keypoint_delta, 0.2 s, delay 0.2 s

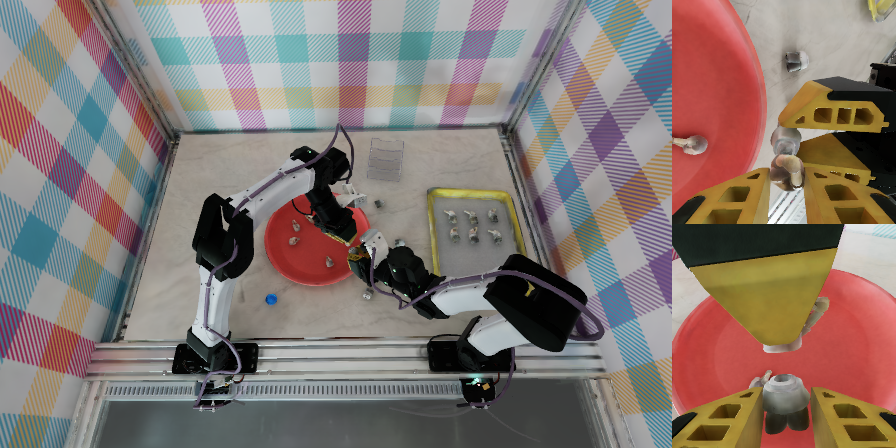R 31 846 406, -68 37 63, 70 8 71, 23. L 7 810 428, 43 83 -37, 64 -56 -53, 17. Camera 946, -2 86 50, 100 2 0

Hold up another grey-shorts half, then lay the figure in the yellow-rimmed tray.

R500500500516502516484498484 L500499501488509508509490490
